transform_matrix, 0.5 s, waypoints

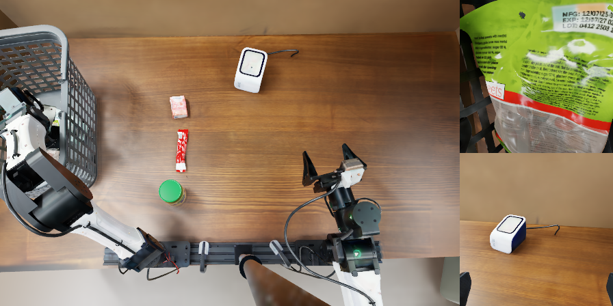R 245 -212 192, 98 18 -4, 18 -98 -3, 104. L 317 597 88, 5 51 -86, 3 -86 -50, 98. Camera 26 33 893, 30 0 -95, -1 -100 0
right matrix: 0.042 0.182 0.982 0.245 -0.020 -0.983 0.183 -0.212 0.999 -0.028 -0.038 0.192; gripper: 0.104
left matrix: 0.998 0.031 0.054 0.317 0.000 -0.863 0.506 0.597 0.062 -0.505 -0.861 0.088; gripper: 0.098

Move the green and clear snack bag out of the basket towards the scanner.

right matrix: 0.040 0.183 0.982 0.244 -0.020 -0.983 0.183 -0.212 0.999 -0.027 -0.036 0.192
left matrix: 1.000 0.016 0.017 0.311 0.006 -0.883 0.469 0.600 0.023 -0.468 -0.883 0.056
